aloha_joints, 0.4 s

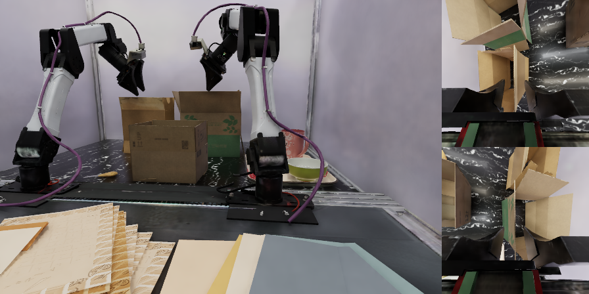R joints 18 109 126 -75 -37 -75, 394 -97 295, 23 70 -67, 92 8 39, 46. L joints -2 119 138 -90 44 92, 433 198 277, 22 -70 -68, -93 6 -36, 48. Camera -557 -257 250, 97 12 -20, 12 -99 0
[-0.036, 2.081, 2.414, -1.566, 0.771, 1.600, 0.56, 0.312, 1.906, 2.195, -1.303, -0.645, -1.305, 0.53]

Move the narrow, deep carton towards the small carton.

[-0.038, 2.058, 2.239, -1.372, 0.764, 1.586, 0.45, 0.300, 1.942, 2.125, -1.184, -0.657, -1.315, 0.45]
